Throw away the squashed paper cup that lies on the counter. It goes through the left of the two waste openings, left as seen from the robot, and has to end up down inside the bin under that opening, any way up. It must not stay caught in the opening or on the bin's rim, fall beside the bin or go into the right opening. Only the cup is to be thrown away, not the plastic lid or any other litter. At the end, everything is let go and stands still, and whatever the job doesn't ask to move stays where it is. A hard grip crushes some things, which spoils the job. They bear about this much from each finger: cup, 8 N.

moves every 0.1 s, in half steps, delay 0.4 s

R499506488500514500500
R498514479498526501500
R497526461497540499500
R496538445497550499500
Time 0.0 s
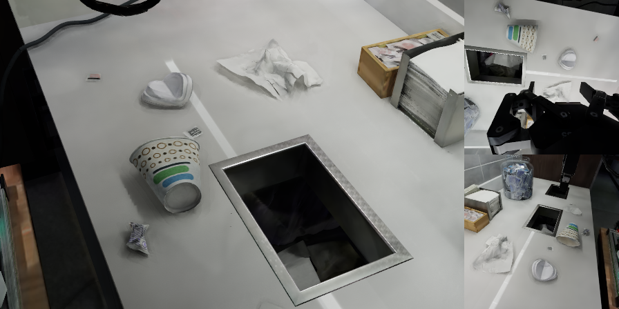C543 R488593439500600508448493585088e392510362

R494544434498554497500
R491544429497556495500
R489544430497556495500
R489544430498558494500
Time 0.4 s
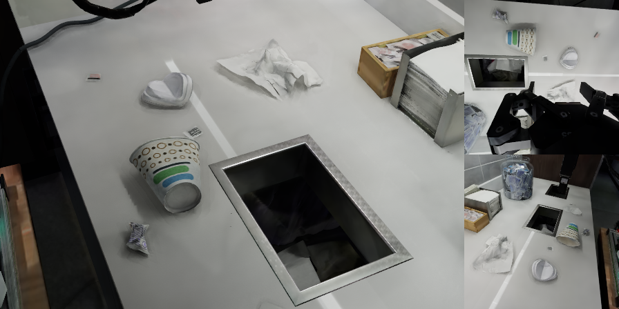C543 R488595437499600507459493591088e391510362

R490546432498558494500
R490548432498558494500
R488548433497558495500
R490550435497558495500
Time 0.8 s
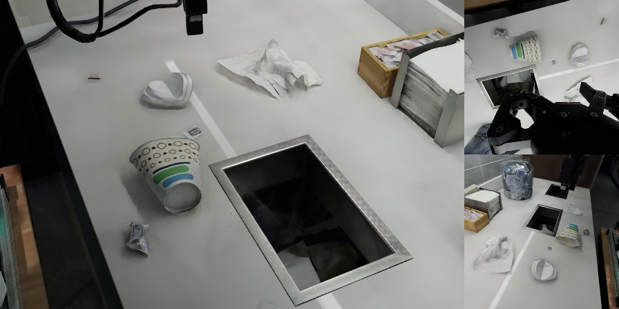C543 R487602428499600505485495599088e388511362

R491550436497558495500
R492552438499558496500
R491554441499558496500
R491554443499558496500
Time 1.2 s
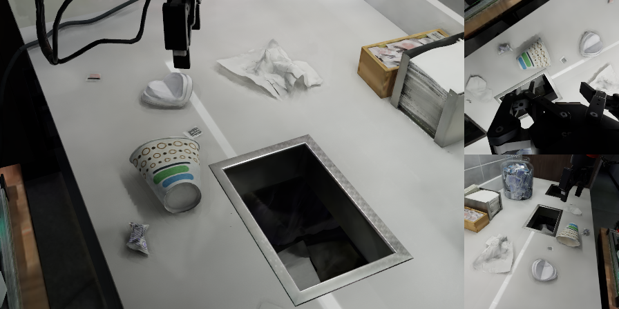C543 R487609419500600503514497599088e384512362

R490556446499558496479
R490556449501558497479
R489558452501558497482
R490558453501558497492
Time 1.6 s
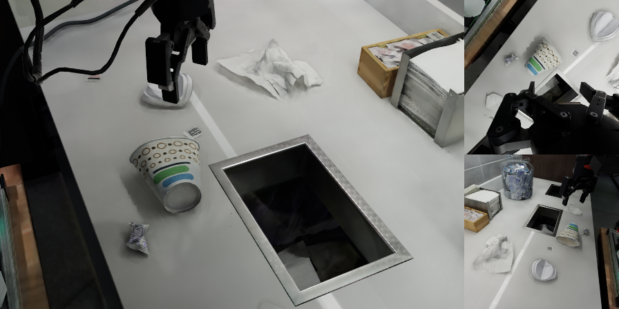C543 R486617410501600501541499591088e381512364

R492560457501558497500
R495562460502556499500
R495548472502542499500
R499544477502538499500
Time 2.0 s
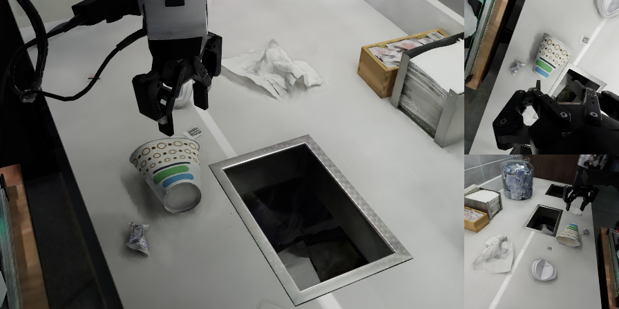C543 R485626402500600500565500576067e381512366

R499538481502536499500
R499536484502534499500
R499534484500528500500
R499530488500524500500
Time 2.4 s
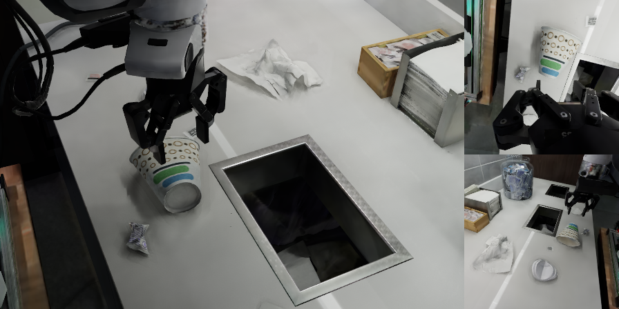C543 R484634396500600500582500558067e382512369

R499526491502522499500
R500524493502522499500
R499524491502522499500
R499524491502522499500
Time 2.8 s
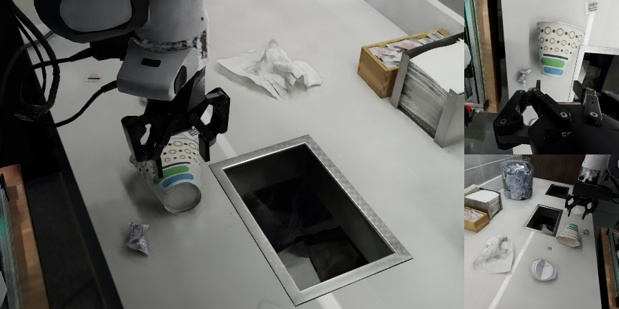C543 R484638394499600499589501545067e385512370

R500520493501518497500
R499514496501512497500
R499508498501508497500
R500504500
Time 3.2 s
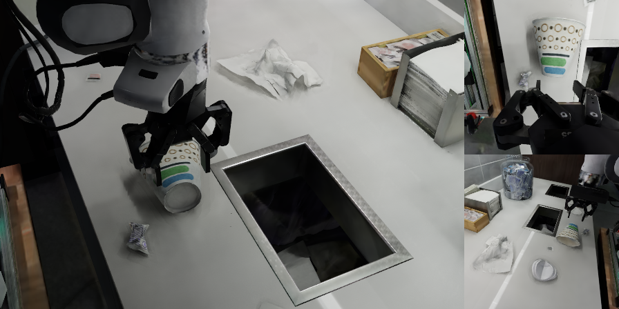C543 R484641393499600500593501537067e387511371

hold
hold
hold
hold
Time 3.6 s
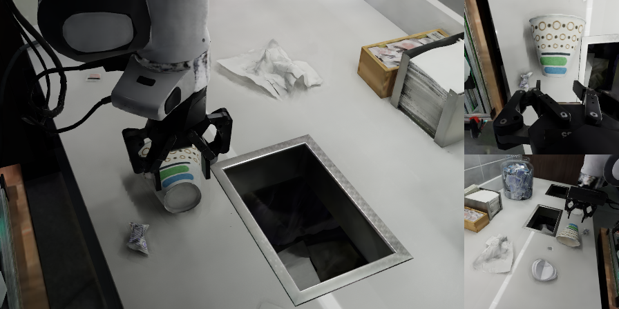C543 R484643392499600499595501533067e388511372

hold
hold
hold
hold
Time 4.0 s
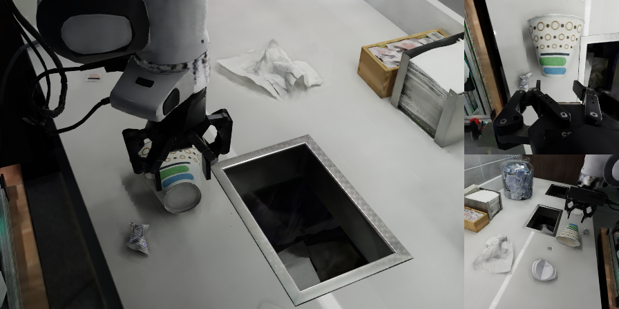C543 R484643392500600500595500531067e388511372

R495514511
R492528520
R491534523
R491538526
R494536526
R495532525
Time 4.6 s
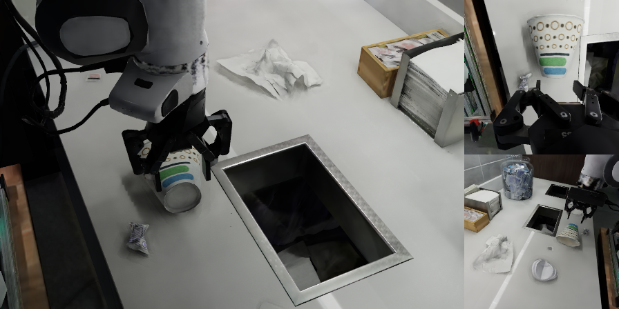C543 R484644392500600500595500530067e389511372

R495528525
R495524525
R494518523
R495518521
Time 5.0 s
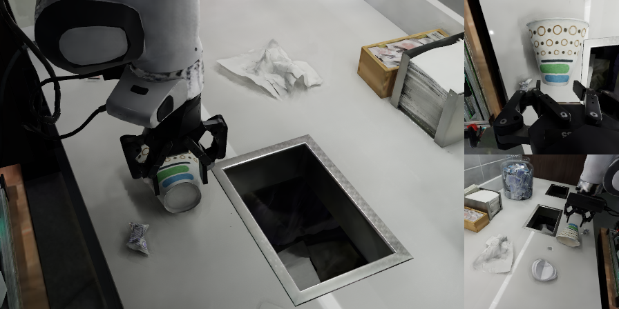C543 R483648395501600499595499530067e391510373

R495518521
R495520518
R496520515
R496516515
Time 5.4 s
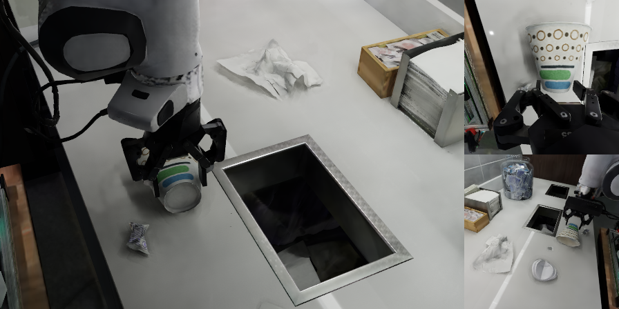C543 R482651396501600499595499530067e395510374

R496512512
R496510512
R496510512
R496510512
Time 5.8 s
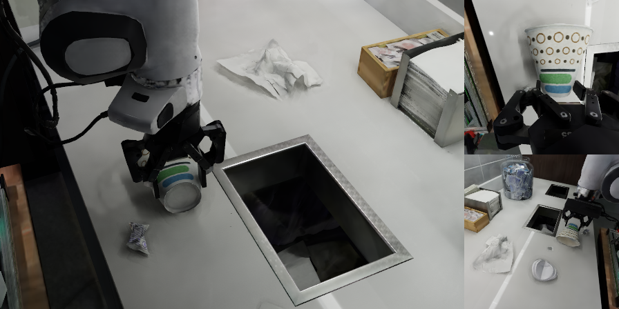C543 R482653397501600499595499530067e397510374

R495510511
R497510509
R496508508
R494508506
R496508505
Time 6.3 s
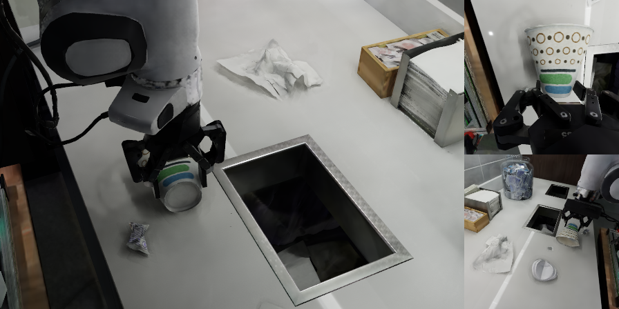C543 R482653398501600499595499530067e397510374

R496508505
R495508503
R495508503
R495508503
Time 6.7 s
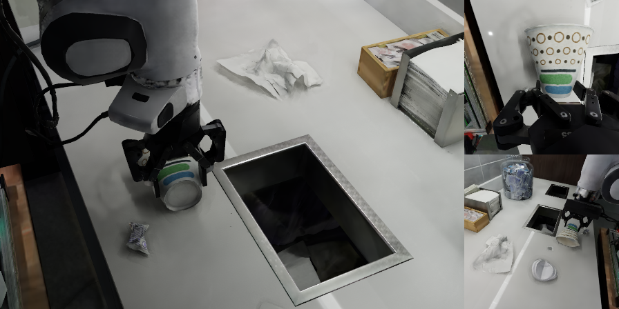C543 R482653398502600500595499530067e397510374

R495508503
R495508503
R495508503
R495508503
R495508503
R504482502
R512458499
R551434487
R590410473
R608418460
R612436451
R605460448496496505500
R580478458496494508500
R581492459496494508500
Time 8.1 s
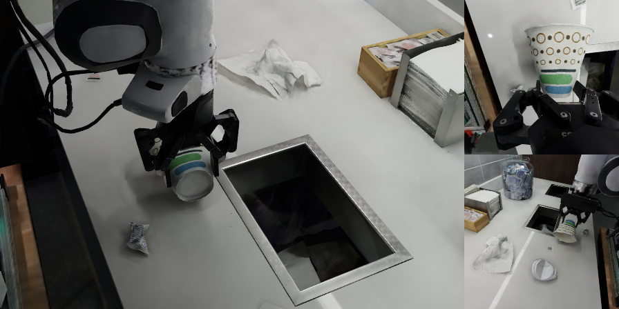C543 R489647399502600501596498529067e399510373

R586498459497494507500
R595500455496494505500
R582500457496494505500
R583510456496494505500
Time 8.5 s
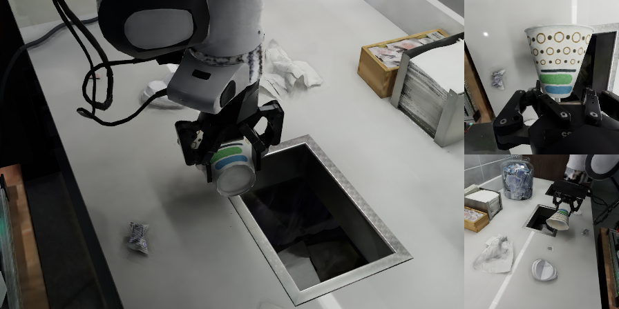C543 R503642395503600502596497528067e406509373

R582518457496494505500
R582522457495496503500
R577522457497496502500
R560514464
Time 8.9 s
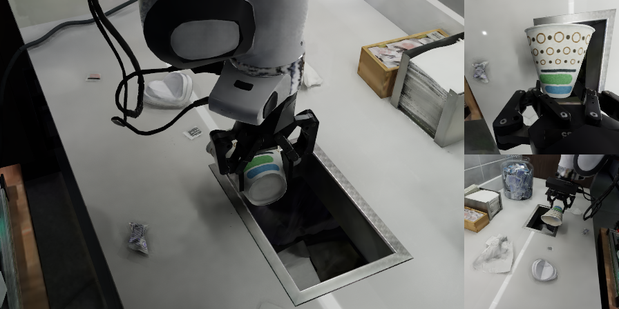C543 R514644392502600502596498529067e417511371

R548514467
R537514470494496499500
R533512470494496499500
R530510470494496499500
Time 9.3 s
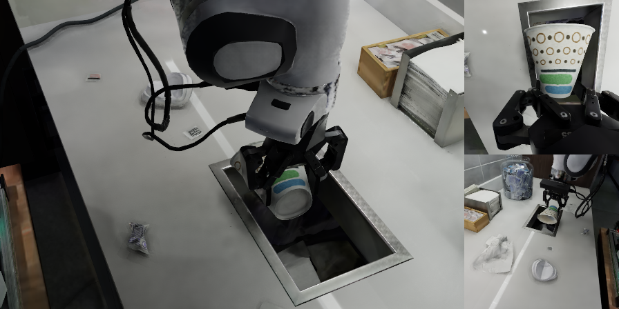C543 R522649389499600502596500529067e429513369

R529506471
R529504471495498496500
R529504471495498496500
R526502470495500496500
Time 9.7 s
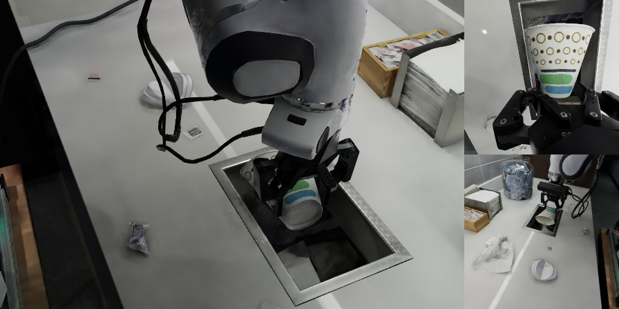C543 R526653388498600502595501530067e435515368

R524500472
R521494471
R520490472493498497500
R518486473493498497500
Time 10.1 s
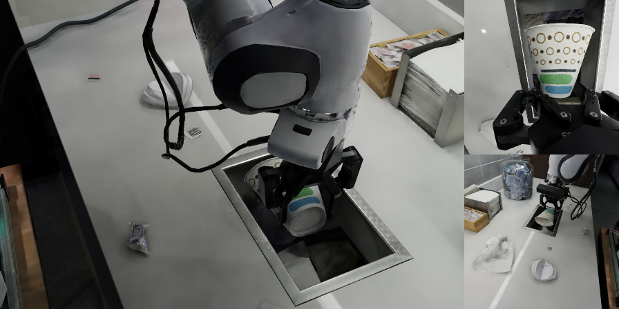C543 R527656388499600502595501530067e438517368

R518484473493498497500
R518484473
R516484474
R513486477
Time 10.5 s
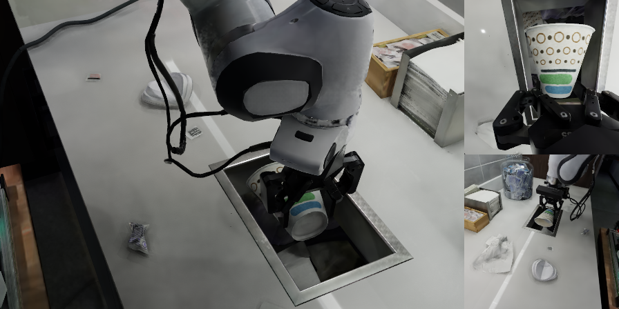C543 R528658387499600502595501530067e440517367

R506488484
R500492490
R495494496
R493496497
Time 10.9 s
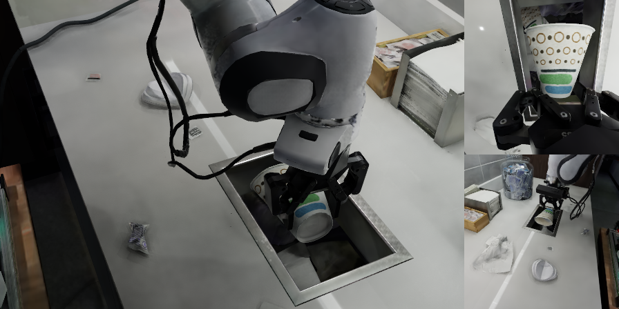C543 R530657386500600501595500531067e440517367

R492496498
R494496499
R496496501
R497496499
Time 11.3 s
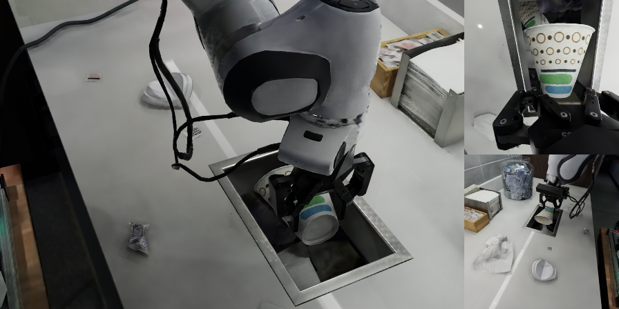C543 R531656384501600500595499531067e440517367

R498496501
hold
hold
hold
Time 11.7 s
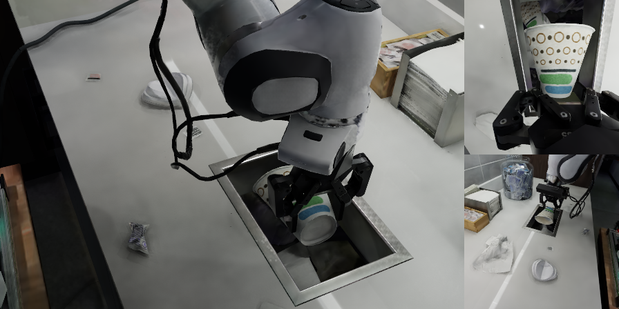C543 R530656384500600500595500531067e440517367

hold
hold
hold
hold
